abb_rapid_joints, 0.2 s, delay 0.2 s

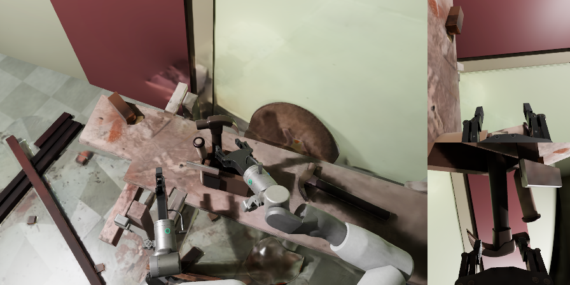R joints 58 45 -53 -120 -79 -32 52, 524 -59 247, 82 39 -42, -38 92 11, 55. L joints 5 20 34 -125 -86 -44 25, 475 143 168, 100 9 2, -1 -1 100, 61. Camera 48 10 1171, 47 -3 -88, -4 -100 1
T_ROB_R: MoveAbsJ [58.1,45.5,-53.2,-120.2,-79.4,-32.2,52.0], vmax, fine, tool0;
T_ROB_R: g_MoveTo 55.3;
T_ROB_L: MoveAbsJ [4.8,20.3,33.8,-125.0,-86.1,-43.9,24.7], vmax, fine, tool0;
T_ROB_L: g_MoveTo 61.4;

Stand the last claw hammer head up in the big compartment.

T_ROB_R: MoveAbsJ [62.8,51.0,-54.3,-111.5,-81.2,-46.4,36.0], vmax, fine, tool0;
T_ROB_R: g_MoveTo 55.4;
T_ROB_L: g_MoveTo 61.5;
